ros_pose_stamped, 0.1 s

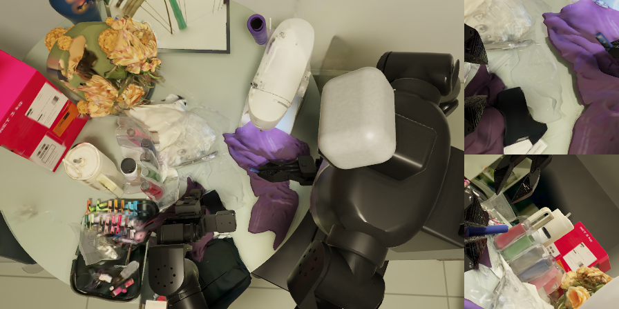R 228 5 154, 89 46 -2, 37 -73 -57, 9. L 349 164 177, 5 -47 -88, -49 75 -43, 35. Camera 192 287 1258, 12 -26 -96, -90 -43 0
right_pose: {position: {x: 0.2275, y: 0.0051, z: 0.1536}, orientation: {x: -0.712, y: 0.046, z: -0.600, w: 0.362}}
right_gripper: {position: 0.0089}
left_pose: {position: {x: 0.3493, y: 0.1641, z: 0.1772}, orientation: {x: 0.253, y: -0.936, z: 0.242, w: 0.036}}
left_gripper: {position: 0.0348}

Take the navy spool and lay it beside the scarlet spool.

right_pose: {position: {x: 0.2168, y: -0.0016, z: 0.1536}, orientation: {x: -0.715, y: 0.037, z: -0.599, w: 0.359}}
right_gripper: {position: 0.0000}
left_pose: {position: {x: 0.3559, y: 0.1746, z: 0.1755}, orientation: {x: 0.307, y: -0.923, z: 0.225, w: 0.060}}
left_gripper: {position: 0.0359}
